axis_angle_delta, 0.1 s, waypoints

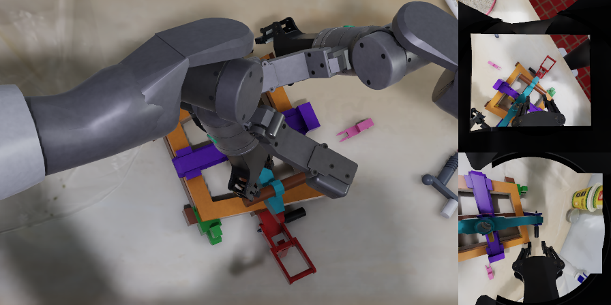R 507 16 146, 36 34 -87, 79 38 48, 28. L 316 30 163, -17 -40 -90, -91 42 -2, 35. Camera 178 198 848, 24 -18 -96, 1 -98 18

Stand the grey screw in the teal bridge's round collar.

right position: -1.0 -2.4 -0.6; rotation: 0.91 -0.08 -0.41 1.6; gripper: 2.9
left position: -0.2 0.1 0.0; rotation: -0.56 0.47 0.68 4.3; gripper: 3.6
